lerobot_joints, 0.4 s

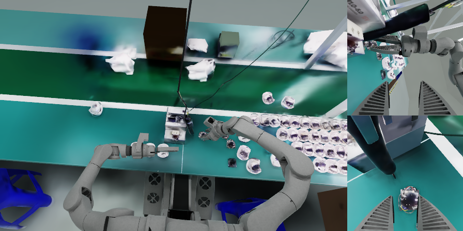R joints 4 -55 -101 -105 73 -55 13, 541 -126 67, 21 31 -93, 85 -53 1, 47. L joints 80 58 19 -94 -99 60 -45, 393 52 178, 12 -99 -6, -21 -8 98, 62. Camera 35 57 1306, 45 2 -89, 7 -100 2
{"right_j1.pos": 4.0, "right_j2.pos": -55.0, "right_j3.pos": -101.3, "right_j4.pos": -105.1, "right_j5.pos": 73.3, "right_j6.pos": -55.0, "right_j7.pos": 12.7, "right_grip.pos": 39, "left_j1.pos": 80.4, "left_j2.pos": 58.3, "left_j3.pos": 18.8, "left_j4.pos": -93.9, "left_j5.pos": -98.7, "left_j6.pos": 60.4, "left_j7.pos": -44.6, "left_grip.pos": 52}

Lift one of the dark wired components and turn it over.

{"right_j1.pos": 3.9, "right_j2.pos": -53.5, "right_j3.pos": -101.2, "right_j4.pos": -102.2, "right_j5.pos": 73.2, "right_j6.pos": -54.9, "right_j7.pos": 13.6, "right_grip.pos": 40, "left_j1.pos": 76.0, "left_j2.pos": 56.7, "left_j3.pos": 24.2, "left_j4.pos": -91.0, "left_j5.pos": -97.8, "left_j6.pos": 60.5, "left_j7.pos": -47.2, "left_grip.pos": 52}
